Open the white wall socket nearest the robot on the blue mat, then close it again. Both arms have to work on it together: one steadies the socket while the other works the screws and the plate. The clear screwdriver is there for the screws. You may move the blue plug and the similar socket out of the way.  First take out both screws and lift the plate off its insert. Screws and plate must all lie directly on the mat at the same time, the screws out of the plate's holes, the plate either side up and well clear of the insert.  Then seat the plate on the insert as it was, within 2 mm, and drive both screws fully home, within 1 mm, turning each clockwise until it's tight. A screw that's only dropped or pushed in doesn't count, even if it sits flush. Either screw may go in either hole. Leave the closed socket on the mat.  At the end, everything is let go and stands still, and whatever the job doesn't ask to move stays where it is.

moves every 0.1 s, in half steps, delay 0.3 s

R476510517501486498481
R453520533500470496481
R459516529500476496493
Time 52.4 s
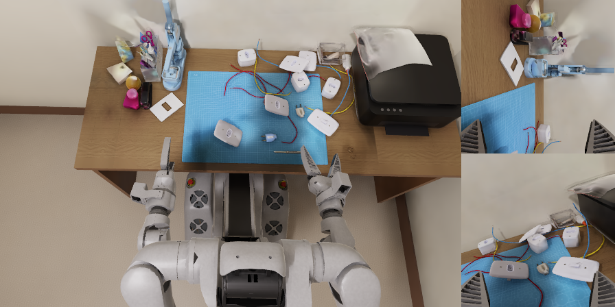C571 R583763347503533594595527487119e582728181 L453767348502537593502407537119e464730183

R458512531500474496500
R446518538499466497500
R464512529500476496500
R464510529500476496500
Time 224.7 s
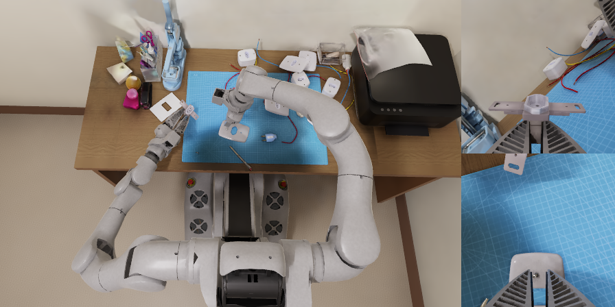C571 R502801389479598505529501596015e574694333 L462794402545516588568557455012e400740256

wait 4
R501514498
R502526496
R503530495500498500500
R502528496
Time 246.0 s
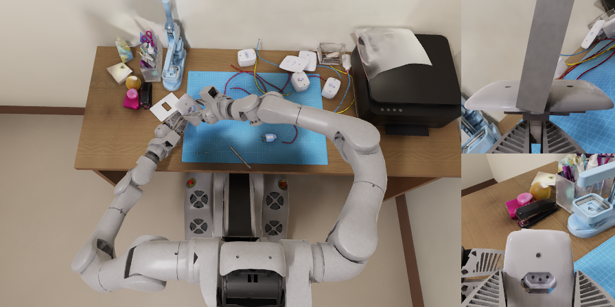C571 R466783396435567536555509583079e594713326 L462794402545516588568557455012e400740256

R499496506
R501494507
R501494507
R501496507
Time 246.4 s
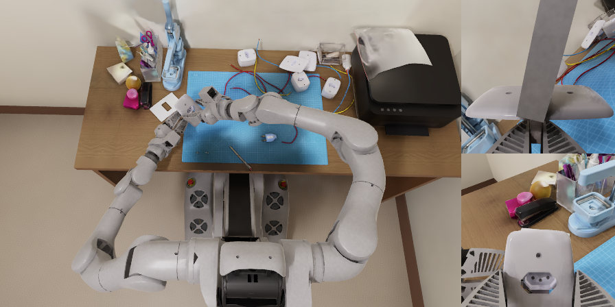C571 R465785396434567536554509583079e593714326 L462794402545516588568557455012e400740256

R501496507
R500496504
R499496502
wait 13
R499500502502502501500
R498502504
R497504501
R498508504
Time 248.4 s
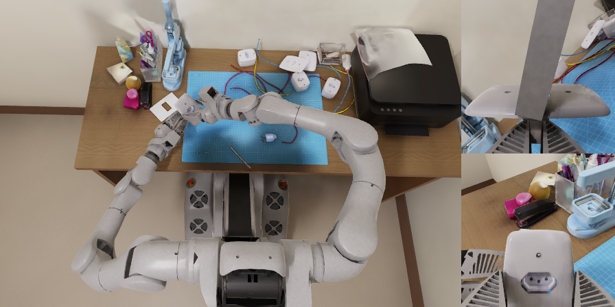C571 R465784397435566537555508583079e593714326 L462794402545516588568557455012e400740256

R496508503
R497508501
R498508499
R498510499
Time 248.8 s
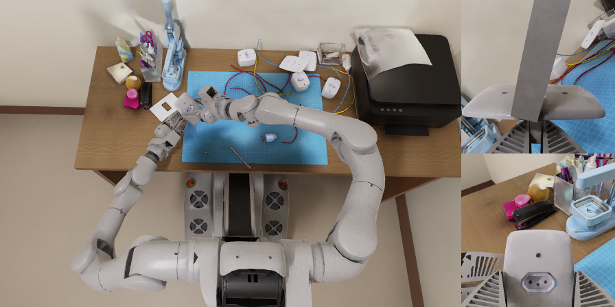C571 R465784398435566537555508583079e593714326 L462794402545516588568557455012e400740256

R498510499
R498510499
R500510500
R501510498
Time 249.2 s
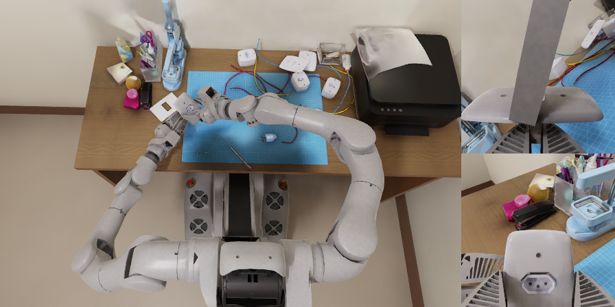C571 R464785398435566538555508583079e592715326 L462794402545516588568557455012e400740256

R501508498
R501508498
R503508499
R503508499
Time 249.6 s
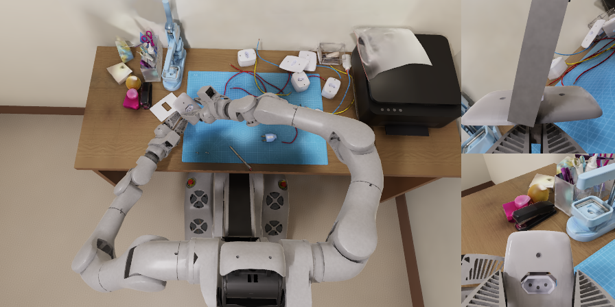C571 R463785398434566537555508583079e592715326 L462795402545516588568557455012e400740256

R503508499
R503508499
R503508499
R503508499
R503508499
R503508499
R503508499
R503508499498500499517
R503508499498500499517
R502508496498500499510
R502506496
R502504496
hold
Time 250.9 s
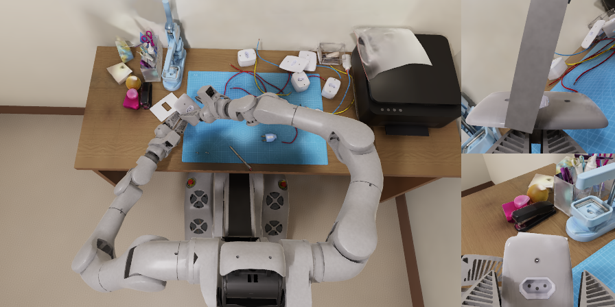C571 R463785398434566537555508583094e591715326 L462794402545516588568557455012e400740256

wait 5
R506492496
R513486491
R524474492
R530464492
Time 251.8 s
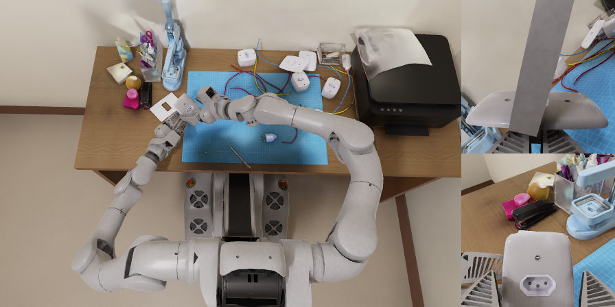C571 R464786398435566537555509583095e592715326 L462794402545516588568557455012e400740256

R526464497
R521468499
R512478503
R505484509
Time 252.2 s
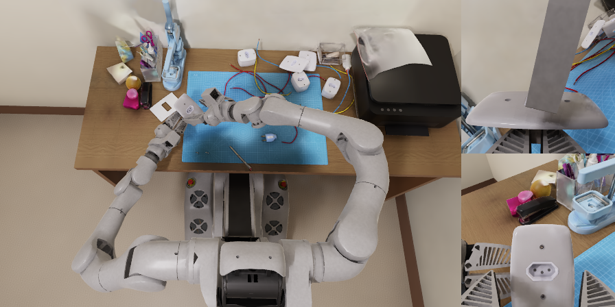C571 R468783394435567536555509583095e597713325 L462794402545516588568557455012e400740256

R500488509
R498488508
R499490506
R499490506
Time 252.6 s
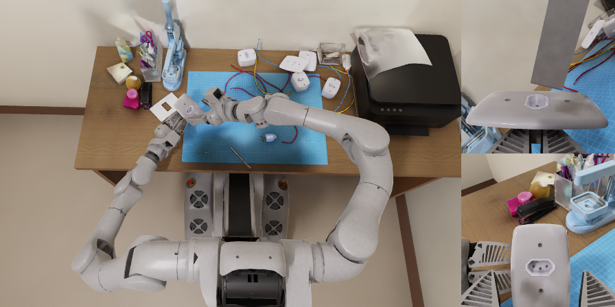C571 R470781393435567536555509583095e599712324 L462794402545516588568557455012e400740256

R499492506
R498494504
hold
hold
hold
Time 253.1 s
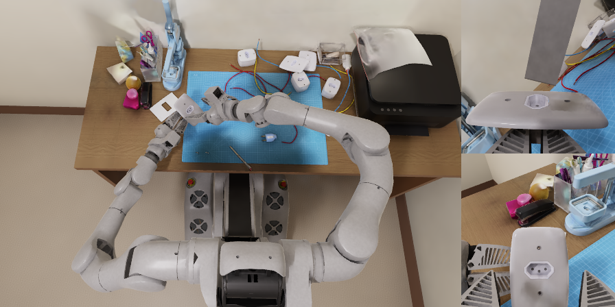C571 R470780394435566537555509583095e599712324 L462794402545516588568557455012e400740256

R512482494502500501495
R521466488502500501495
R536470471506500505495
R546480455511500510495
R541494460509500509495
R532526457508500511495
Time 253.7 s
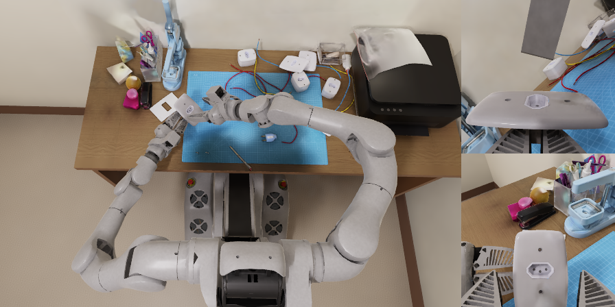C571 R473775392434565538555508583090e603711322 L462794402545516588568557455012e400740256

R523546451513500515495
R523558442510500516495
R521558442509500518495
R519560442511500519495
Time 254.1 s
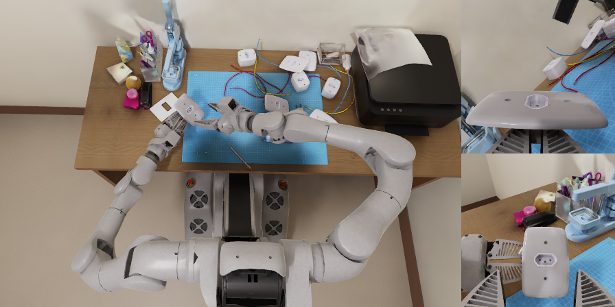C571 R479774384429555543554505584082e616715313 L462794402545516588568557455012e400740256

R518560440510500516495
R516560439510498516495
R516560439512498517495
R520562441510500516495
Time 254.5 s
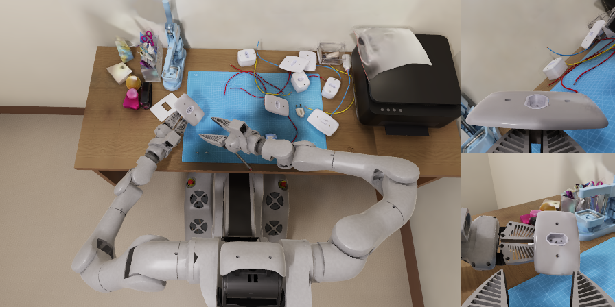C571 R483783375423541548553502584074e624725298 L462794402545516588568557455012e400740256

R514564449506500514495
R507562461505498509495
R499554464504498506495
R497540470504498506495
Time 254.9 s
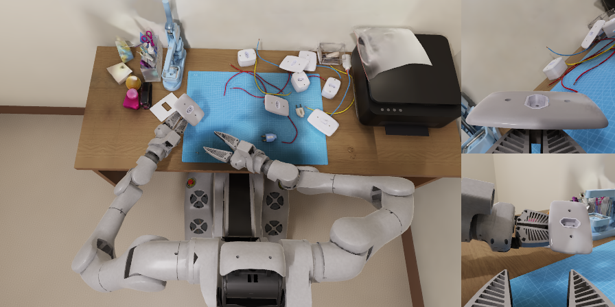C571 R485791366418529550553500585066e626733288 L462794402545516588568557455012e400740256

R496534476502498505495
R493530481501498503495
R492526485500498500495
R494520486500498500495
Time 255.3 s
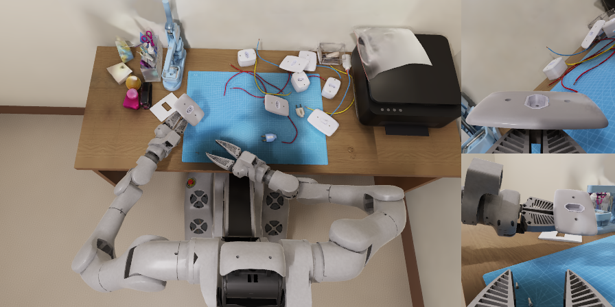C571 R487801361417521552553500585057e623740283 L462794402545516588568557455012e400740256

R494516488500498500495
R494516488500498500495
R492514489499498502495
R492514489499496502495
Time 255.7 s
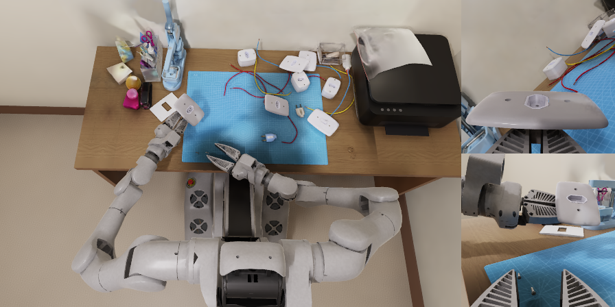C571 R487806361417521552553500585049e621743283 L462794402545516588568557455012e400740256

R494512490500498500495
R496506494500500500495
R496502494500498500495
R498502495500498500495
